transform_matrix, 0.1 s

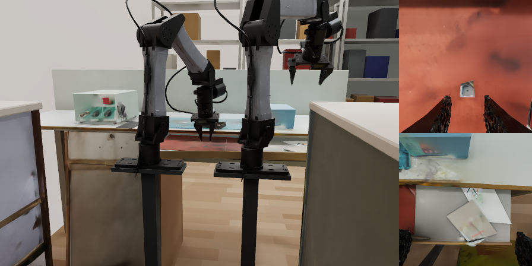R 275 -340 255, 48 2 -88, 2 -100 -2, 94. L 275 13 39, 18 0 -98, 0 -100 1, 32. Camera -828 -113 300, 97 13 -21, 14 -99 0
right matrix: 0.878 0.018 0.478 0.275 0.009 -1.000 0.022 -0.340 0.478 -0.015 -0.878 0.255; gripper: 0.094
left matrix: 0.984 0.001 0.180 0.275 0.002 -1.000 -0.005 0.013 0.180 0.005 -0.984 0.039; gripper: 0.032

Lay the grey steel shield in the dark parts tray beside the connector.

right matrix: 0.878 0.019 0.478 0.275 0.009 -1.000 0.022 -0.340 0.478 -0.015 -0.878 0.255
left matrix: 0.987 0.003 0.163 0.275 0.003 -1.000 0.003 0.013 0.163 -0.002 -0.987 0.023; gripper: 0.033
